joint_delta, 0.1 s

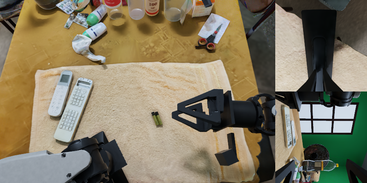R joints -47 -55 87 99 52 33 -33, 446 -27 186, 0 100 0, 0 0 100, 77. L joints 29 53 -71 -119 -45 5 80, 334 145 38, -1 0 -100, -53 85 0, 10. Camera 338 41 584, 35 6 -93, 5 -100 -5

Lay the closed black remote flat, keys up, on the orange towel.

R501502501501499500502501 L498501498491497508503530
